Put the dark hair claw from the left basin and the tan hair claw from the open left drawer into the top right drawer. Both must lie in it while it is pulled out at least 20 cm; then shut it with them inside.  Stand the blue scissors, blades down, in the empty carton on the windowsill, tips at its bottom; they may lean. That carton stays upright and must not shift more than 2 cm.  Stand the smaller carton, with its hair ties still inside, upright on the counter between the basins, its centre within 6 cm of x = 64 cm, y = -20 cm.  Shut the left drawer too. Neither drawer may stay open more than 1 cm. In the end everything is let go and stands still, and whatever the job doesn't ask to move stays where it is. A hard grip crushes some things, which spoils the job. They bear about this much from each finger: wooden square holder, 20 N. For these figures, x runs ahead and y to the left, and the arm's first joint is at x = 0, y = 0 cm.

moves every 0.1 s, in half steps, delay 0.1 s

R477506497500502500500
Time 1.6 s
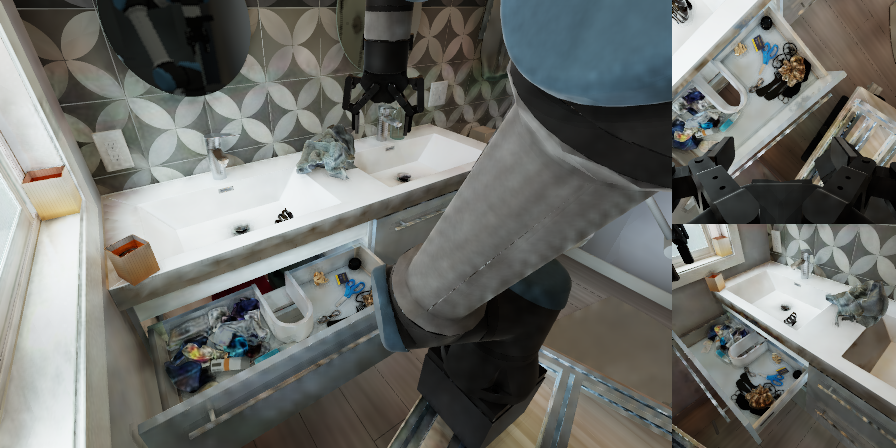C533 R525553414501600503599499485085

R452514495500504500500
R411526490498508500500
R388532488498510500500
R367538485498512500500
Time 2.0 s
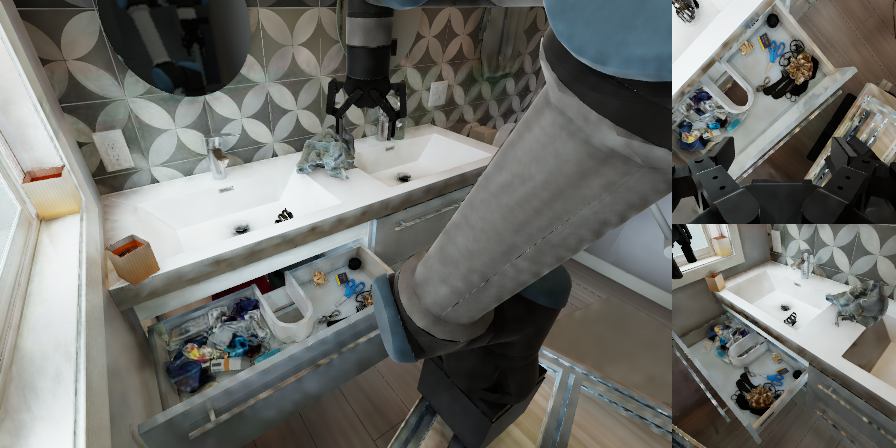C533 R514556413501600503598500482085

R360540484500514500500
R356542483498514500500
R358540483498514500500
R358540485498512500500
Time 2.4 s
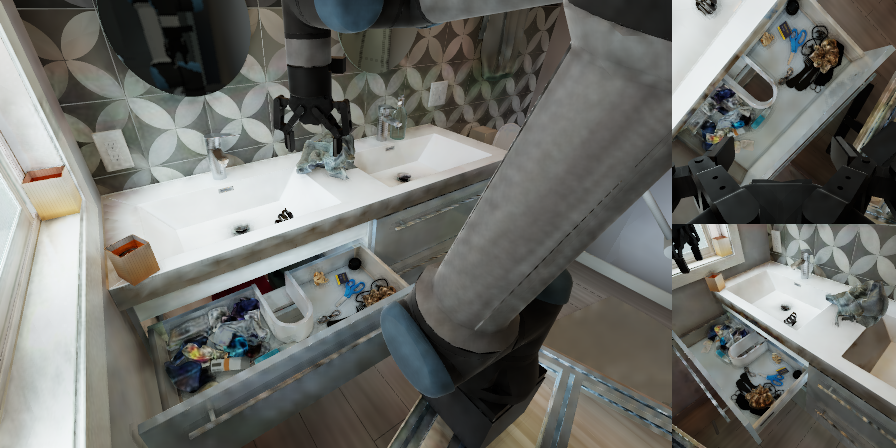C533 R489563410501600502596500473085

R358542485498514500500
R358542483498514500500
R358542483498514500500
R358542483498512500500
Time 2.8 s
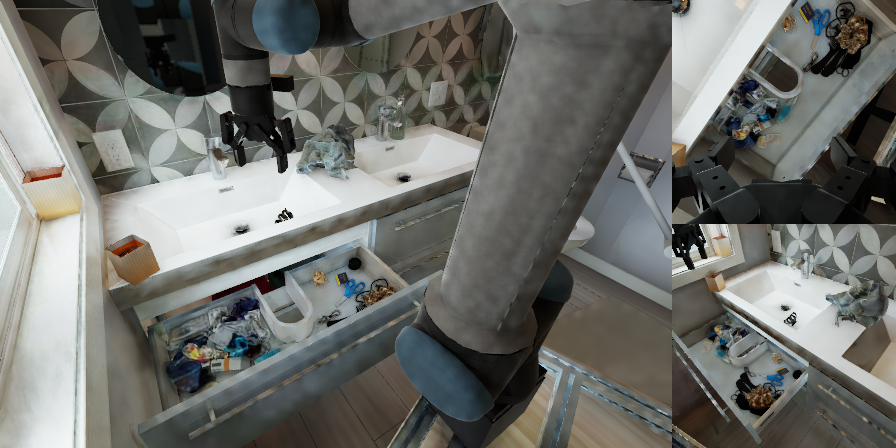C533 R463570407500600501594500465085

R358542483498512500500
R360544482498512500500
R358544483498514500500
R358544483498512499500
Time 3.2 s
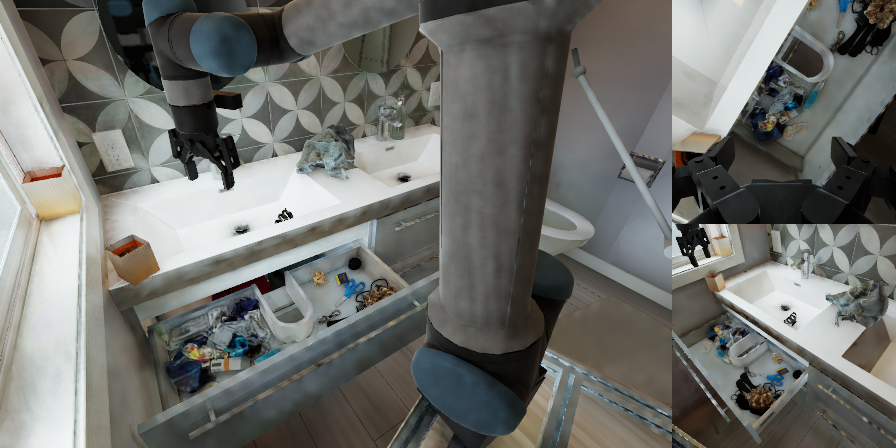C533 R437577405500600501591501458085

R358544483498512499500
R360546482500508498500
R362550482500506500500
R368550482
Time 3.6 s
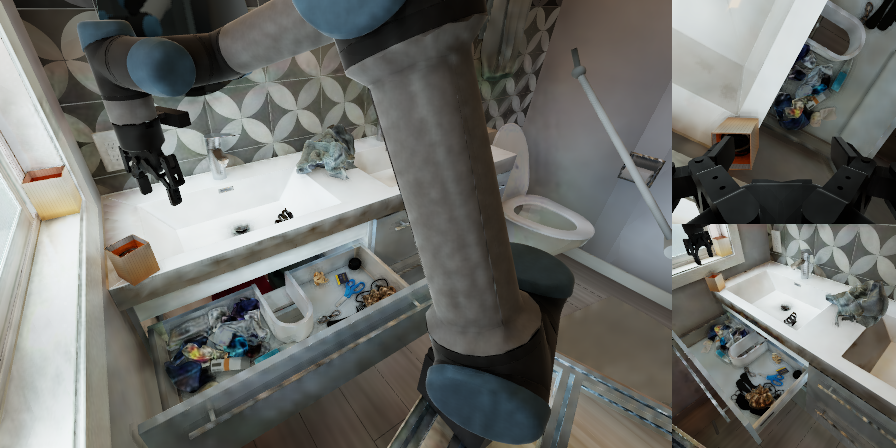C533 R411585402500600500588500452085

R376550482498504499500
R406538486
R431532488
R470518493
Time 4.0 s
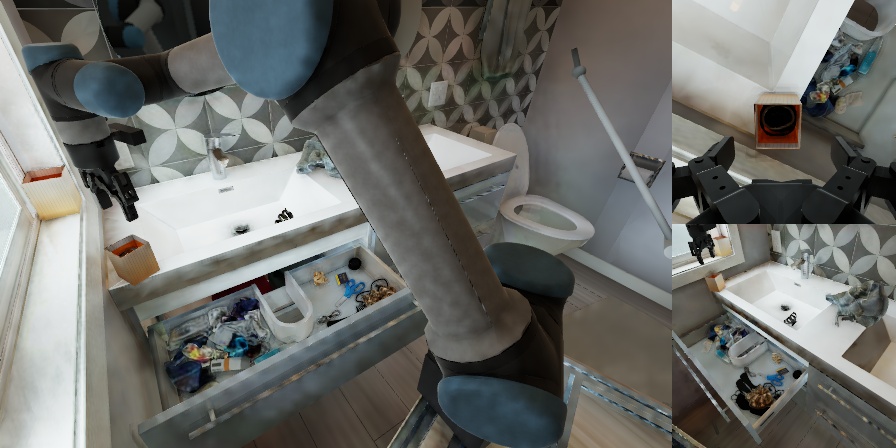C533 R390592400500600500586500450085

R488512495
R503506495
R503506495
R501504498
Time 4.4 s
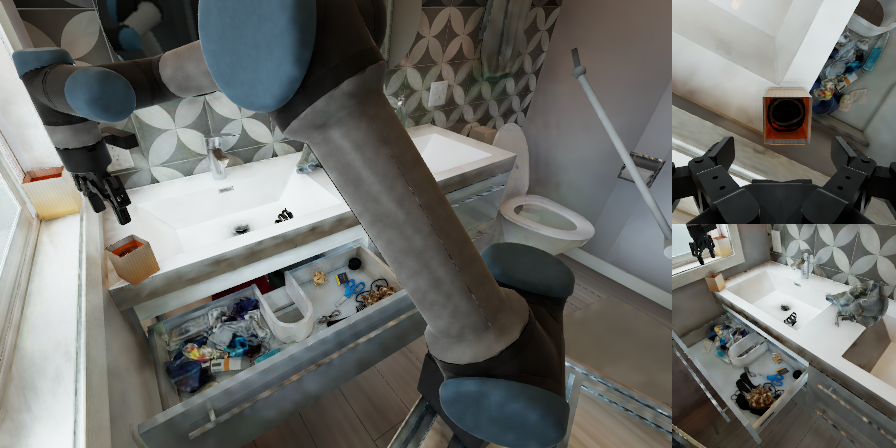C533 R387593400500600500587500450085

R501504498
hold
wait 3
R500522500
R502544500
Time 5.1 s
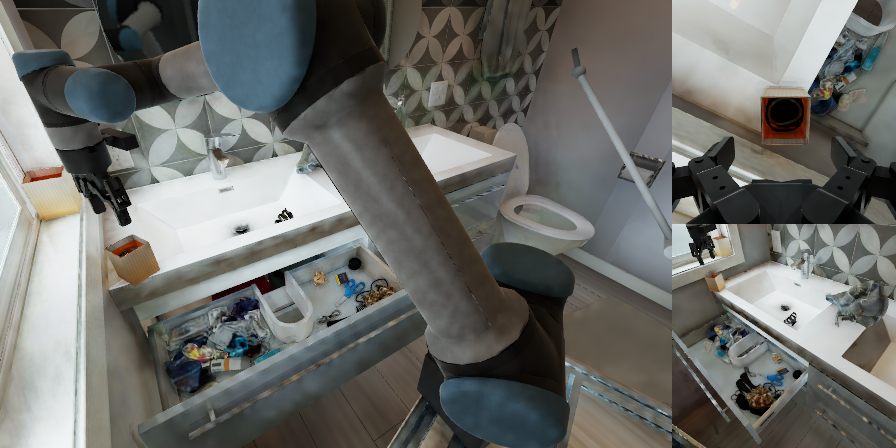C533 R387594399500600500587499450085

R504568499
R504574499500502500500
R504572499
R502562500
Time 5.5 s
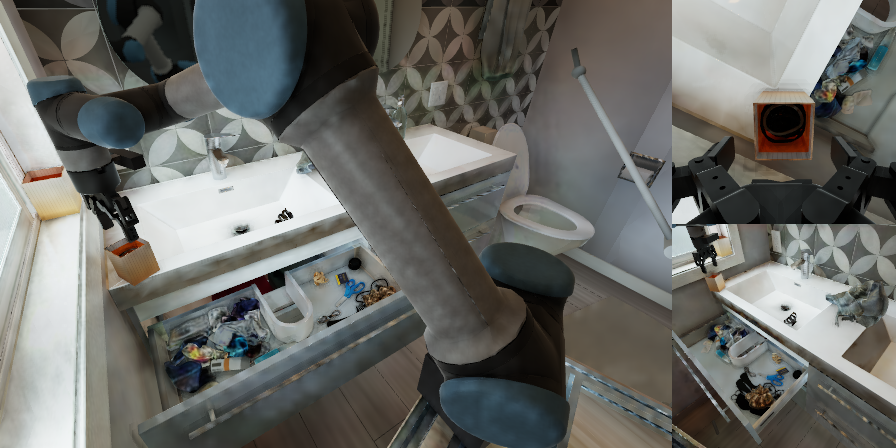C533 R388605399500600500586499449085

R502548500
R500538500
R500520500
R500510500
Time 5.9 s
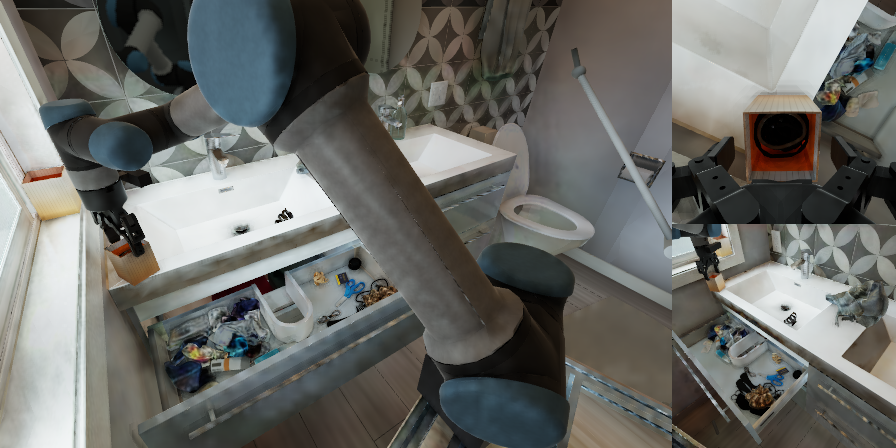C533 R388613399500600500586499449085

hold
hold
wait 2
R500500502500500502475
R500500502500500500475
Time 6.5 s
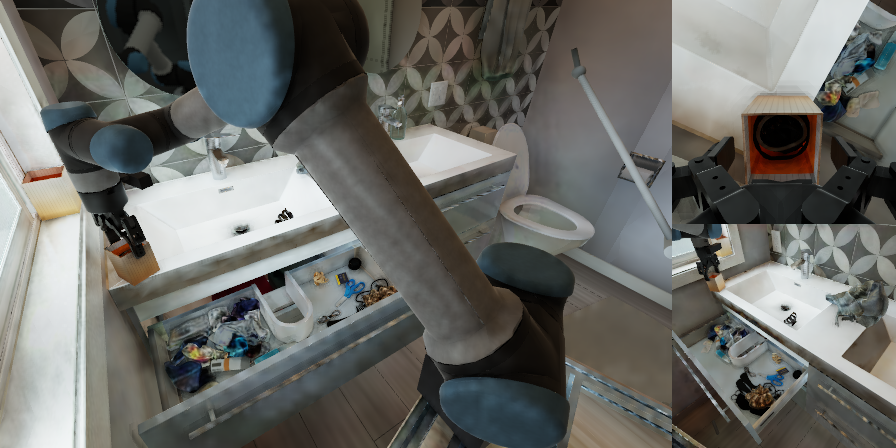C533 R388614399500600500586499449085

R500500500500500500476
R499496502500500500491
hold
hold
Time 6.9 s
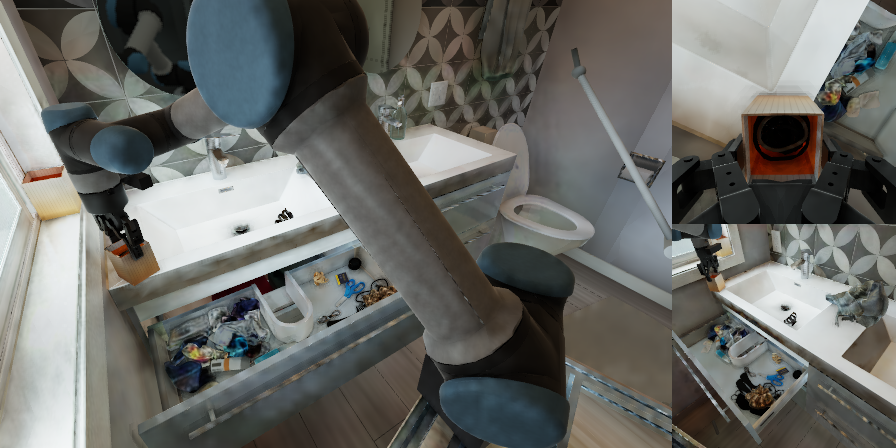C533 R388614399500600499586499449061

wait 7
R500488500
R500480500
R500460500
R500448500
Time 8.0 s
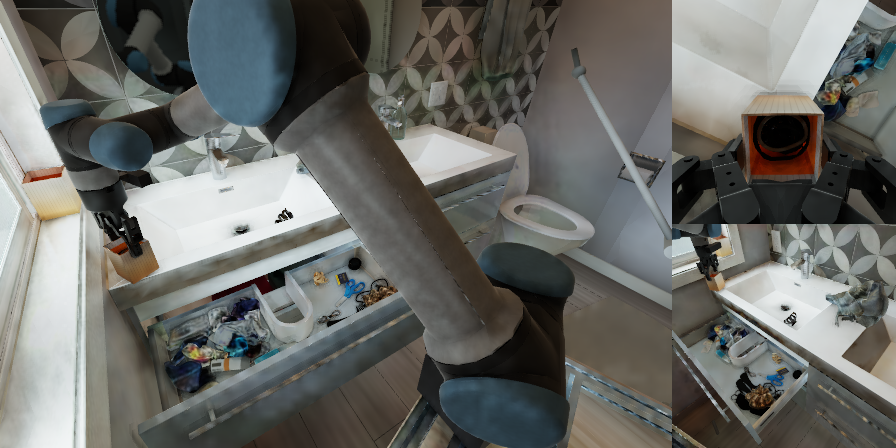C533 R388612399500600499586499449061

R500444500
R500452500
R500472500
R500486500
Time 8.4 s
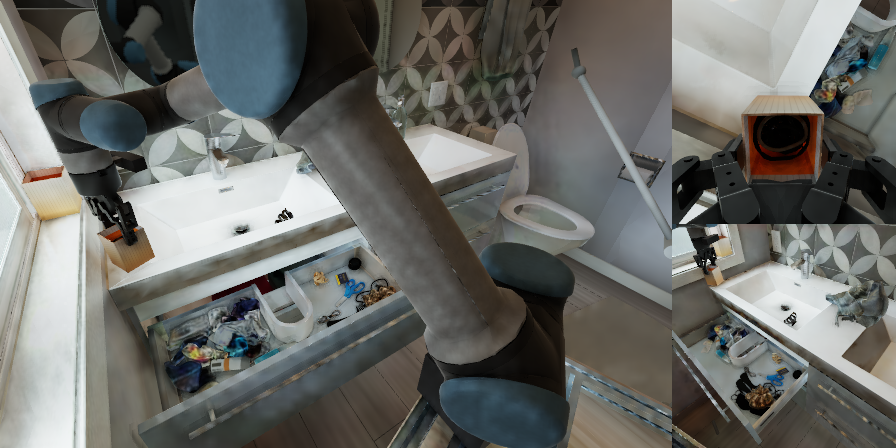C533 R388604399500600499586500449061

hold
hold
R518498514500502500500
R535498527
R563500549500506500500
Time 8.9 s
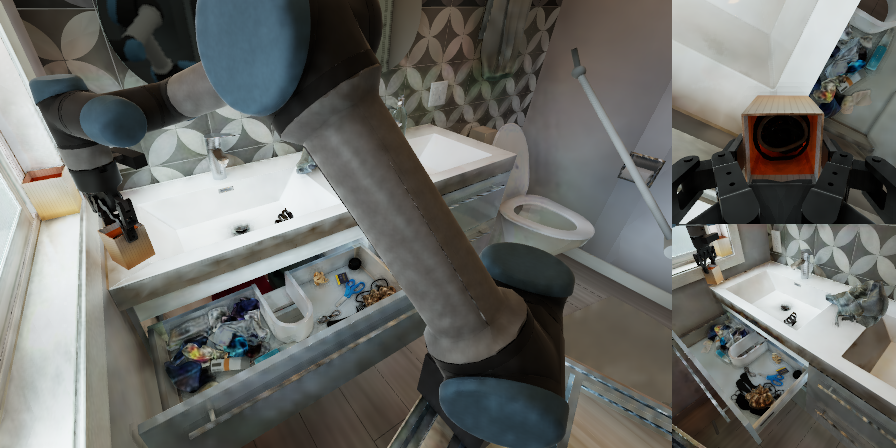C533 R390603400500600499586500449061

R576500560500508500500
R598500575500512500500
R608500581500512500500
R616500587500512500500
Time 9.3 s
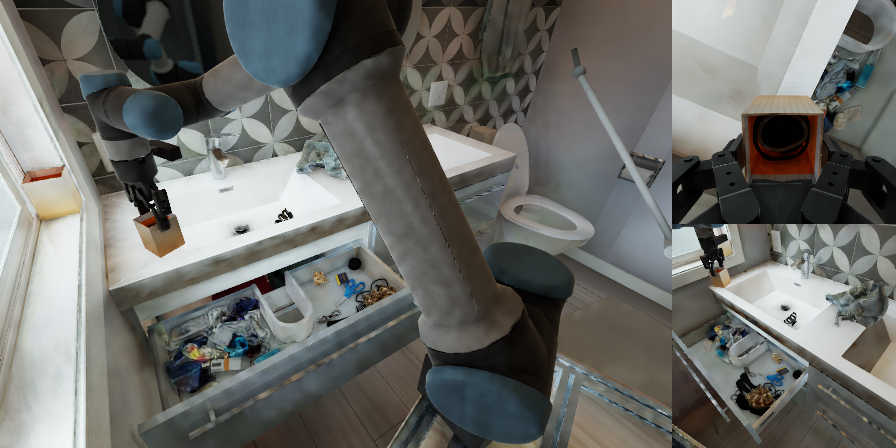C533 R404603412500600499583500444061

R616502587500512500500
R618502589500512500500
R618502587500512500500
R616500587500510500500
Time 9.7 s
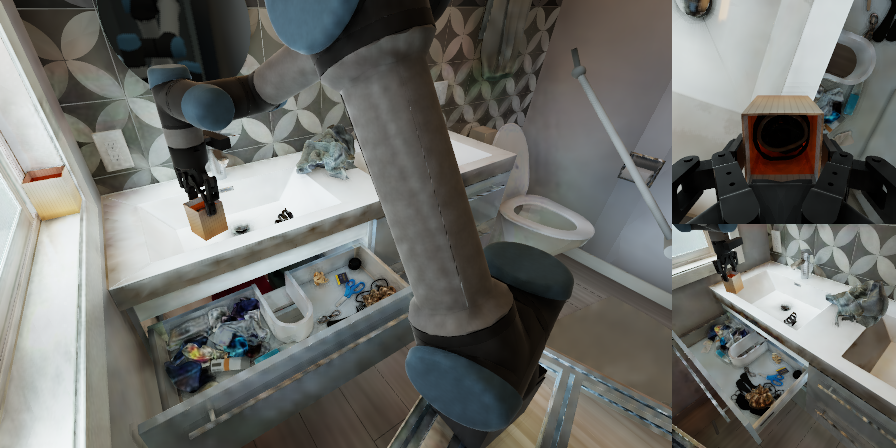C533 R426603428500600499578500438061

R616502587500512500500
R618502589500512500500
R618502589500512500500
R618500587500510500500
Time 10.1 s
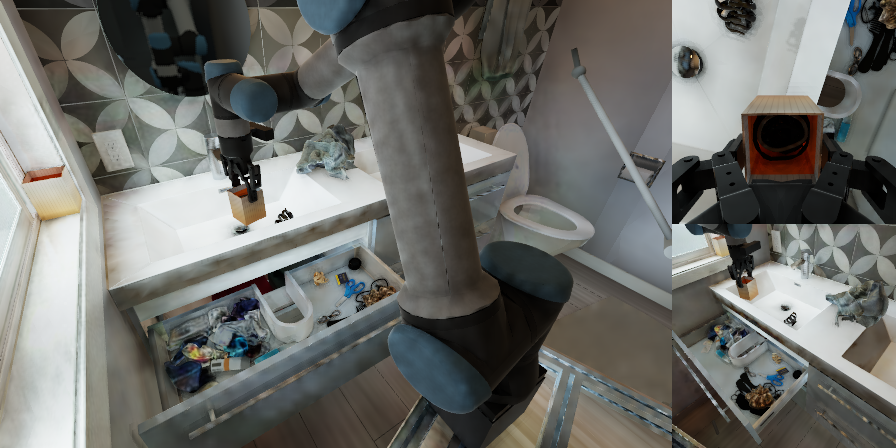C533 R447602444500600500573500432061

R616502587500512500500
R618502587500512500500
R616504587500512500500
R618502587500512500500
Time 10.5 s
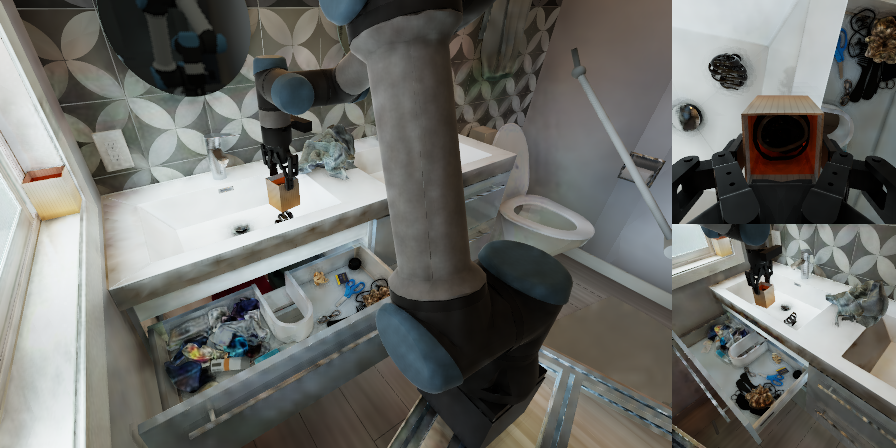C533 R468602460500600500568500427061

R616502587500512500500
R618502587500512500500
R616504587500512500500
R618506587500512500500
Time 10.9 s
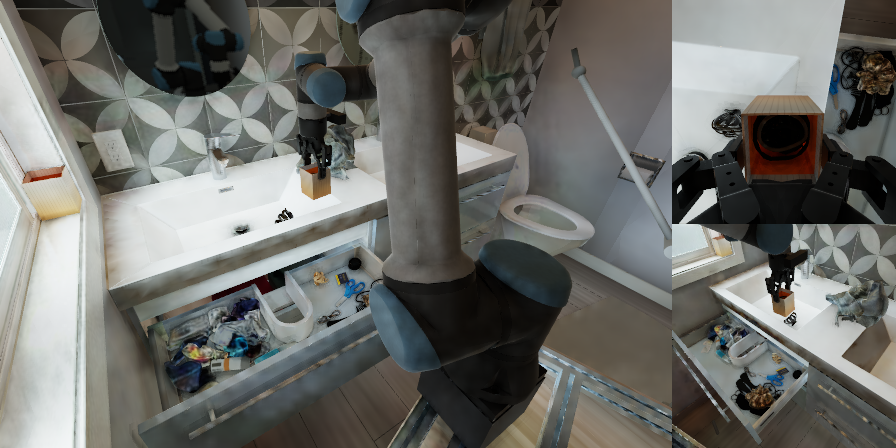C533 R490602477500600500563500422061

R616508587498512500500
R613510584498510500500
R605514580498510499500
R592526566500508498500
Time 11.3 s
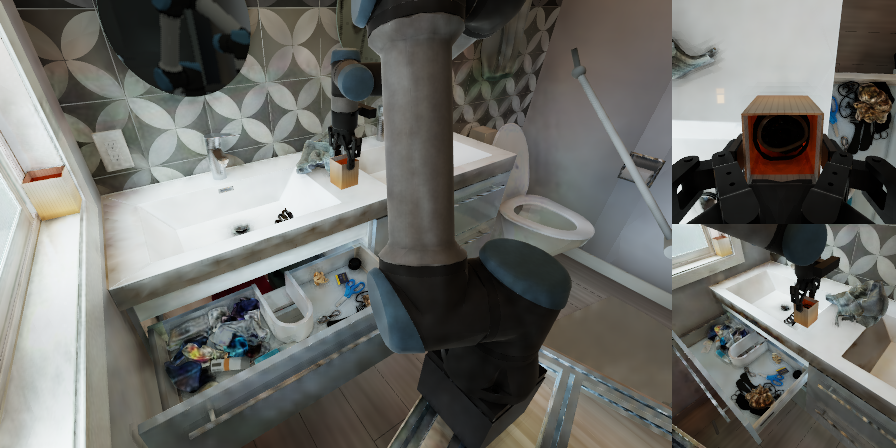C533 R510602493499600500557501418061

R580536557498506499500
R554552538
R537558526
R514552509
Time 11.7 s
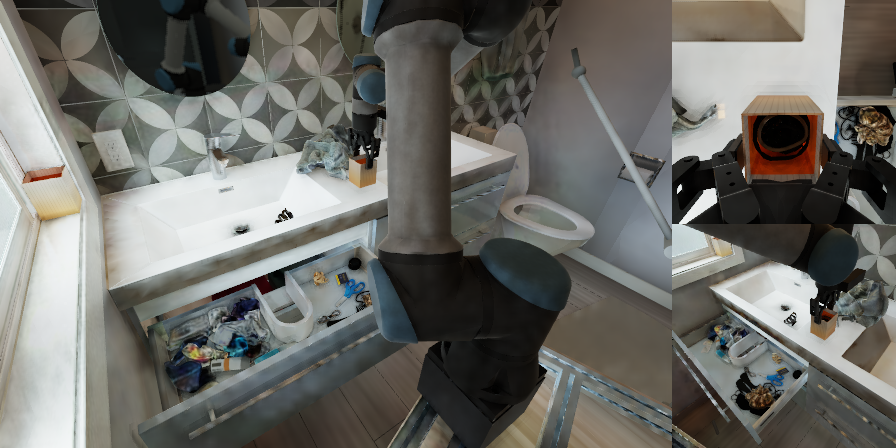C533 R524607502500600500554500416061

R507540502
R500524498
R500518498
R501512498
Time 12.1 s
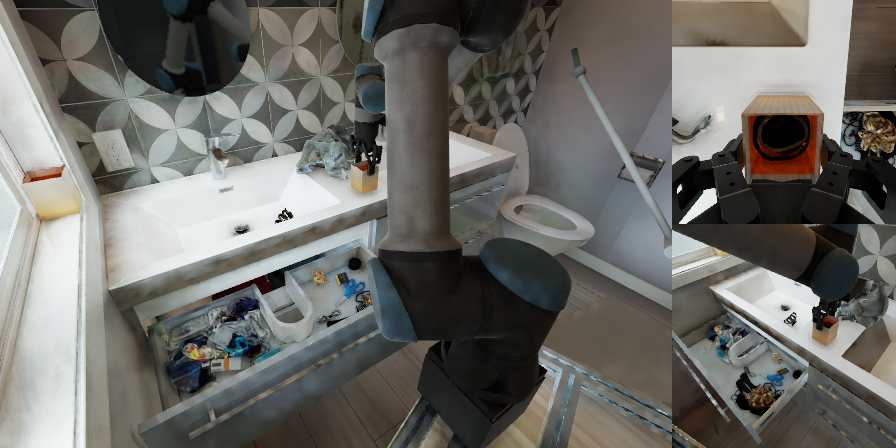C533 R525612503500600500554500416061

R501512496
R499510496
R499510496
R500506500
R500504500
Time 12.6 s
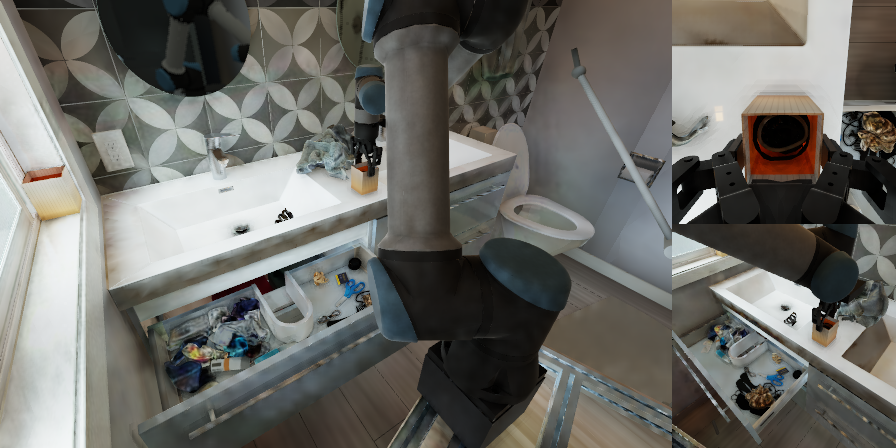C533 R525613503500600500554500416061

hold
hold
hold
R500502500500500500524
R500500500500500500524
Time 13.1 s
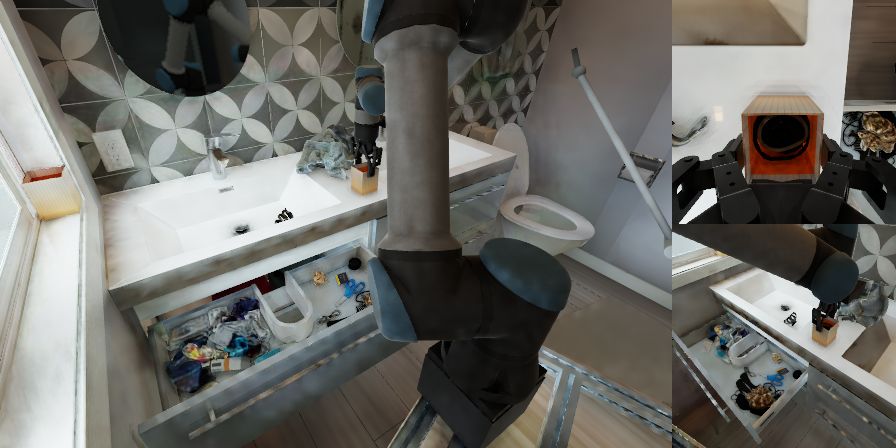C533 R525614503500600499554499416061

R500500500500500500524
R500500498500500500512
hold
hold
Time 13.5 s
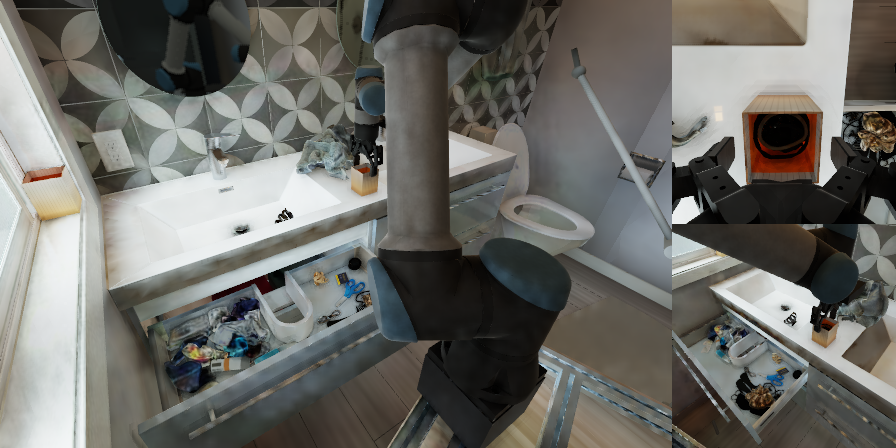C533 R525614503500600499554499416085

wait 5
R500474500
R502448500
R538434489512500507500
R577440477520500514500
R617470466531502519500
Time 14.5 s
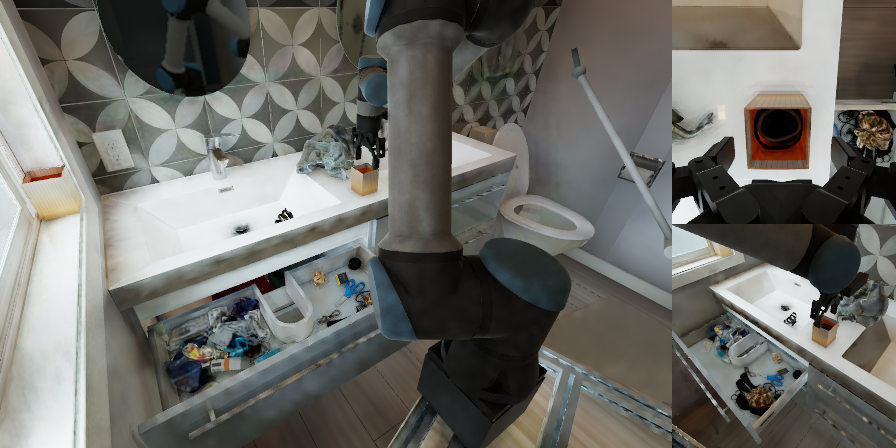C533 R529606502498600503554504416085

R631498464534502521500
R636536465539500524460
R632552468539500526460
R623572474541500525460
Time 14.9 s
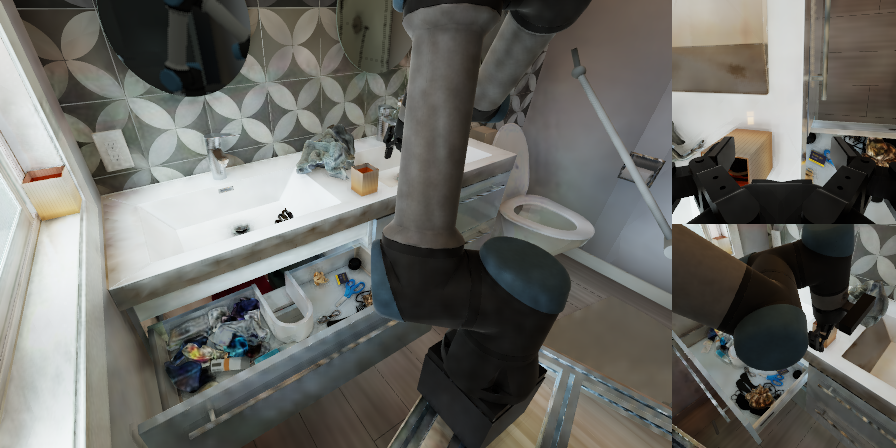C533 R551607495484596524551529419077

R620580475541500525460
R609592482541500525468
R603598483539500526478
R580608497529500520487
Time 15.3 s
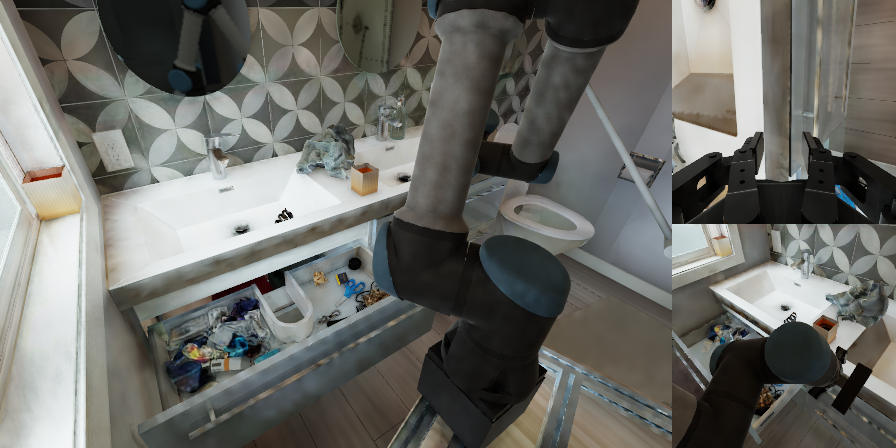C533 R572622491469582548544557431029

R562614508524500515500
R531614526513500509500
R514610534510500508500
R498586535
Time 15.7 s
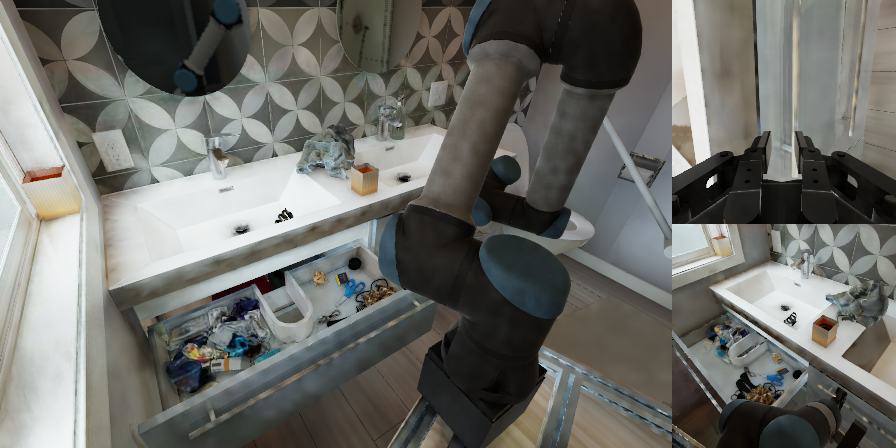C533 R582642493462572559539570440022

R494568526
R494534516
R498518507
hold
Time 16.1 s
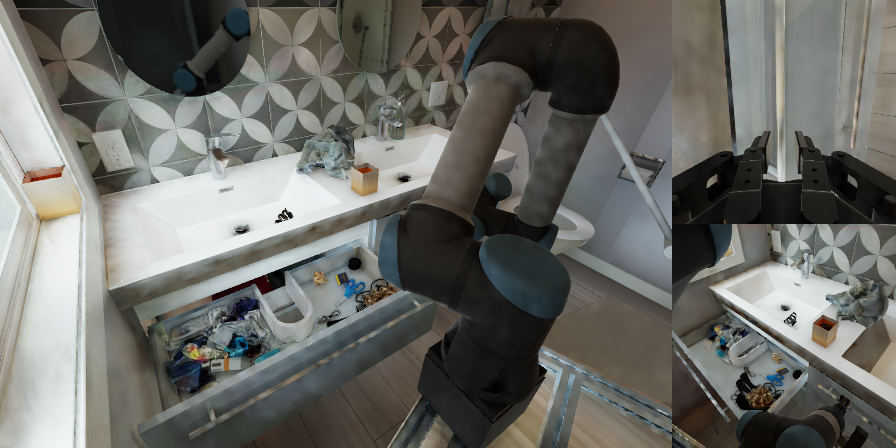C533 R582652498462570560538571441022

hold
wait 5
R491512513
R484526527
R477536534
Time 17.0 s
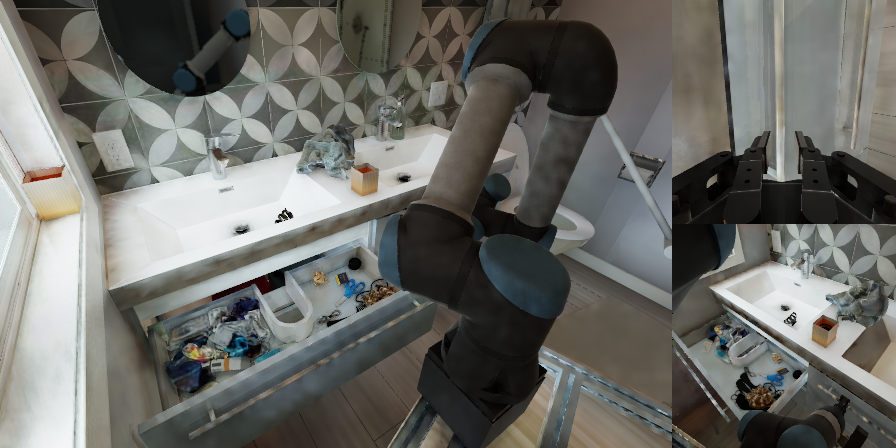C533 R581654499462570560538571441022

R479536534
R481530525
R486524520
R497514503
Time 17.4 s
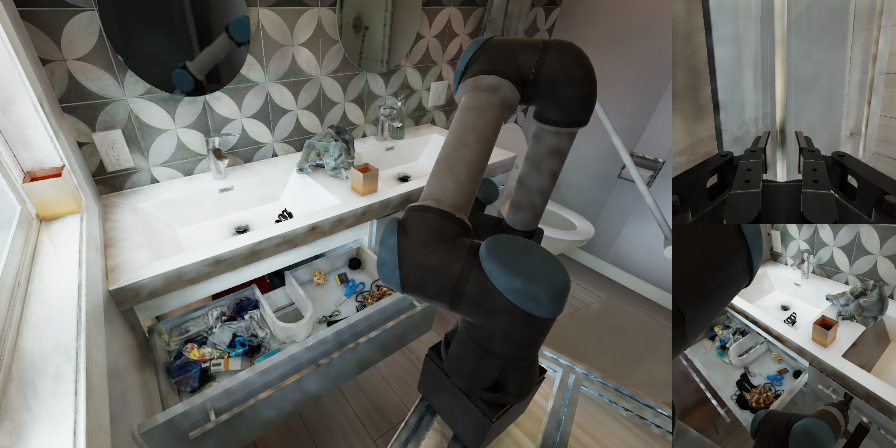C533 R577660505462570560538571441022

R504506491
R512500481
R514498480
R520498473
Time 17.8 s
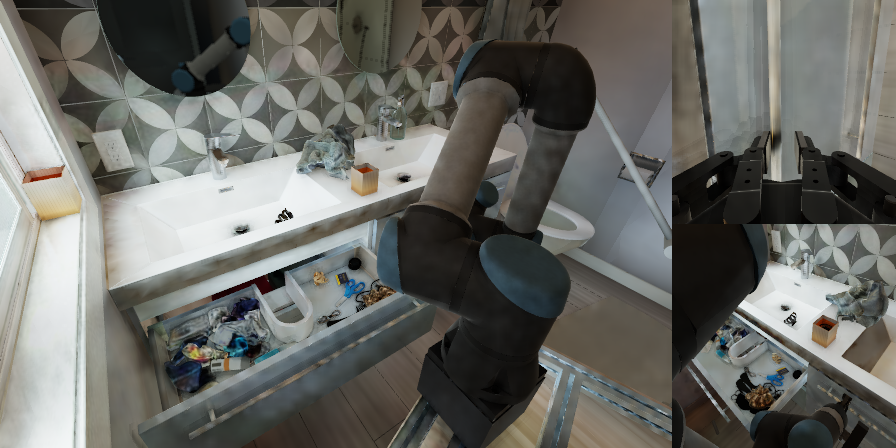C533 R578661503461570560538571441022

R524498463
R533498451
R538498444
R546498433
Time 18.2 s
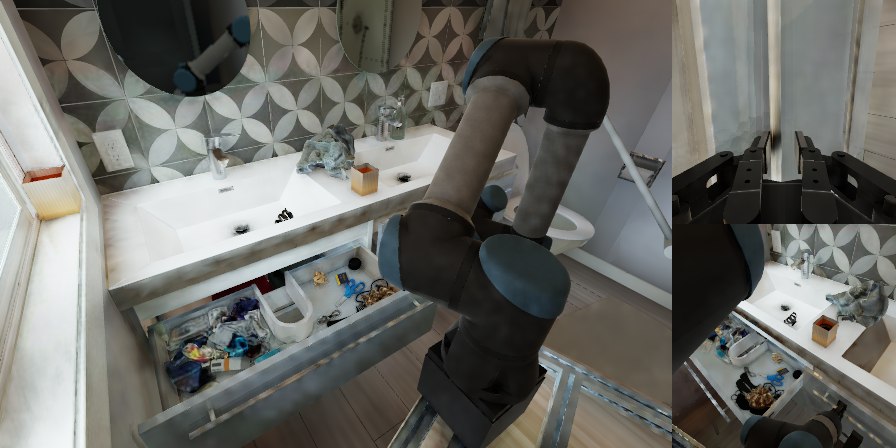C533 R582661497461570560538571441022

R550498426
R555498419
R554496417
R556496417
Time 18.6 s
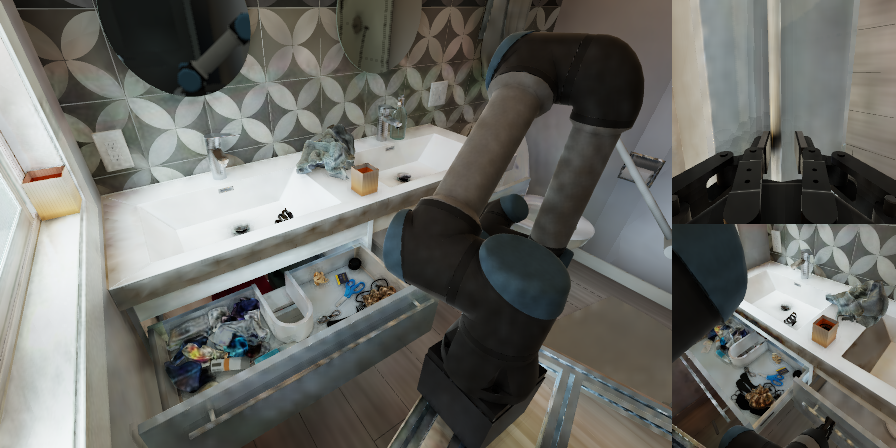C533 R591662483461570560538571441022

R554496417
R553498421
R548498427
R542498436
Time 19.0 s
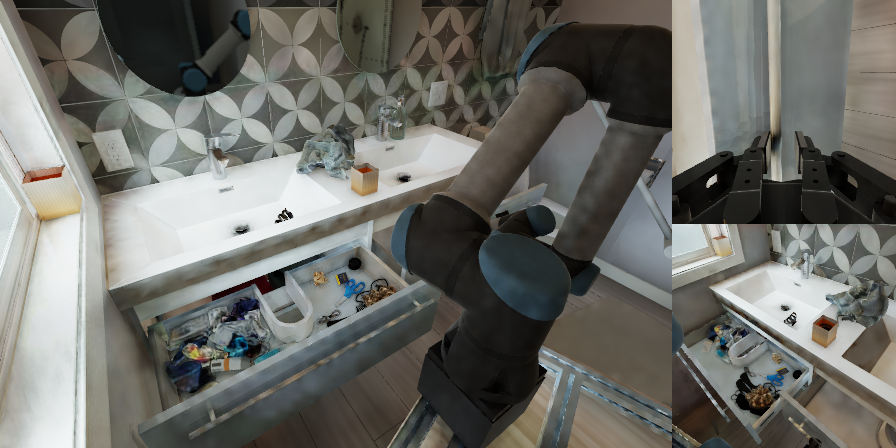C533 R600661469461570560538571441022

R538496444
R530496456
R526496463
R519498475
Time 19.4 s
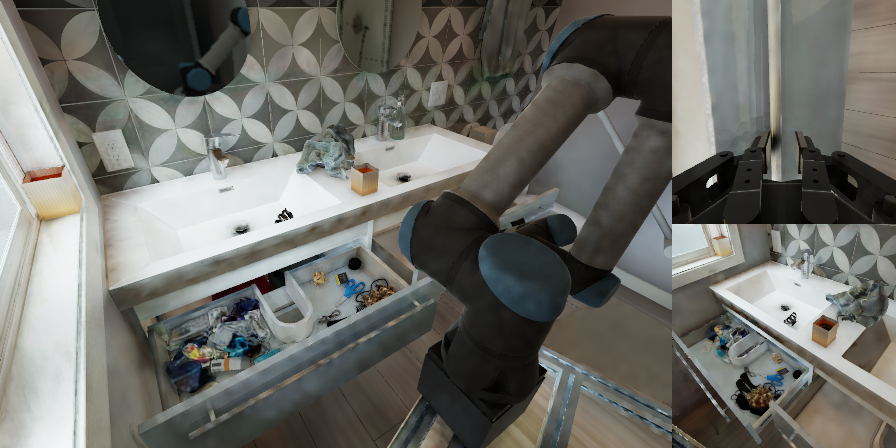C533 R606661459461570560538571441022

R514498480
R508498490
R505496495
R503496497
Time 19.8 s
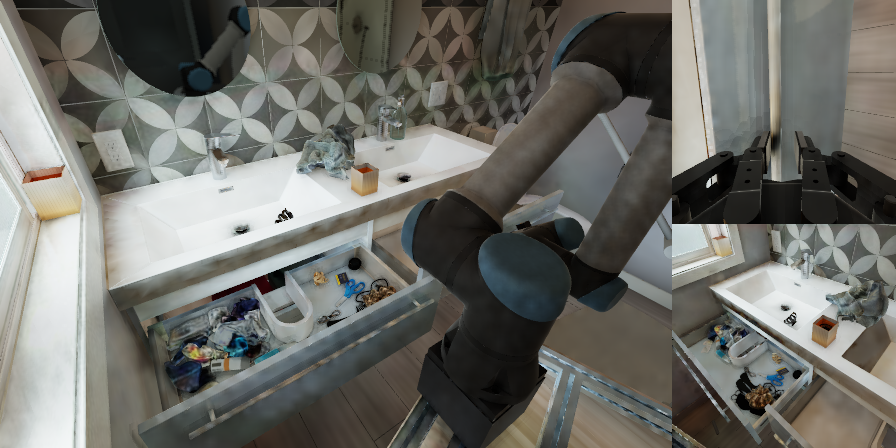C533 R608662457461570560538571441022

R503496497
R502498500
hold
hold
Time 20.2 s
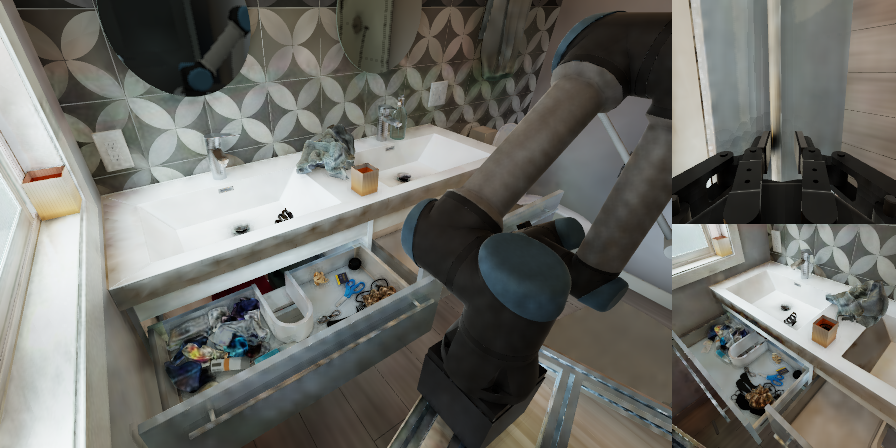C533 R608661456461570560538571441022

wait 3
R509482486
R518464471
R507428461
R489406464
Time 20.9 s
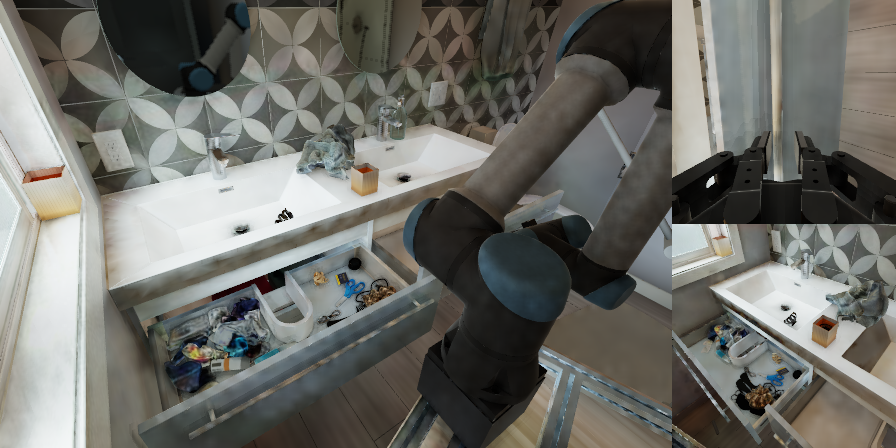C533 R610657453461570560538571441022

R449390477498500499500
R426390491
R394406505493500496540
R383420510490498492540
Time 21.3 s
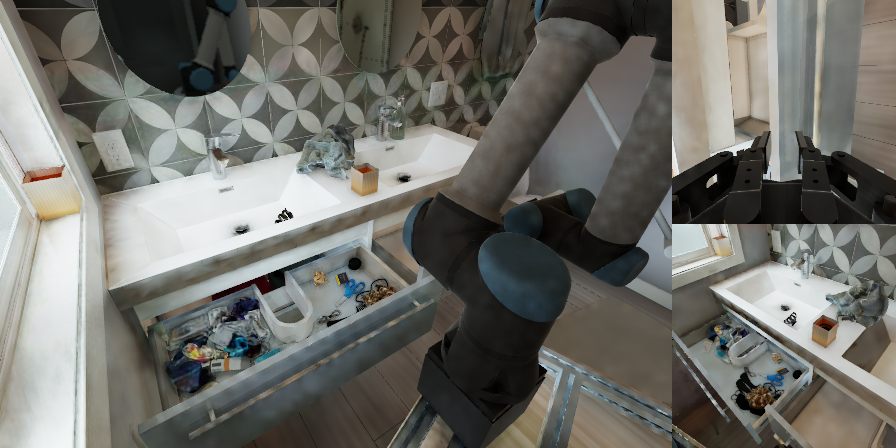C533 R600638450462571559538570440023

R370444515485498489540
R366454516485498487540
R361464519482498486538
R359464520480496486526
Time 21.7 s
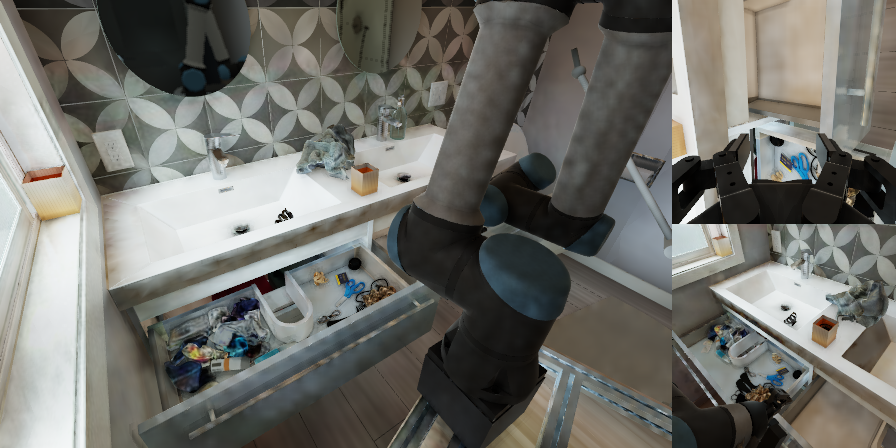C533 R577627452467579552543561434066

R359464520480496486513
R361464519482498486500
R361464519482498486500
R361466519482498486500
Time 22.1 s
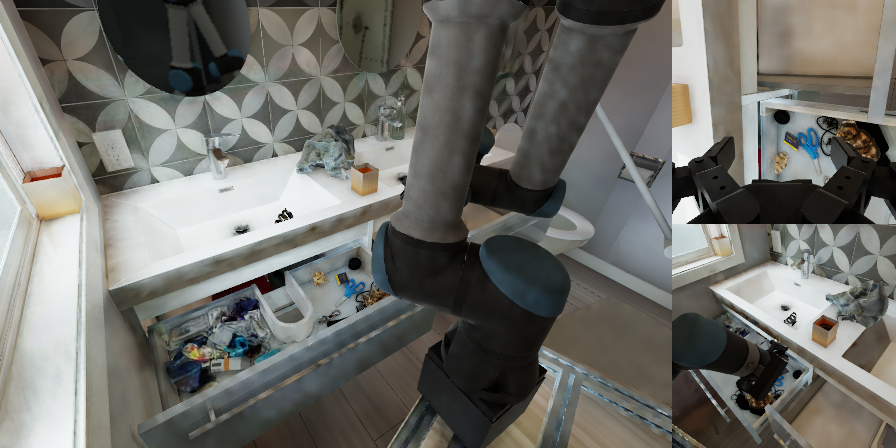C533 R552621455474587541549548428085

R359468521481496488500
R358470524480496486500
R359474530480496486500
R359480530482496486500
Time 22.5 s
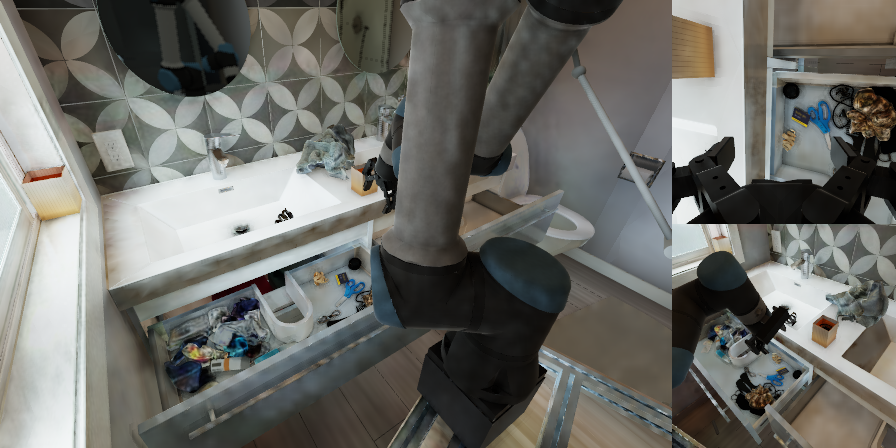C533 R527615459481594529555535424085

R359488536483496488500
R359492538483496488500
R360500544481496488500
R363508545481496488500
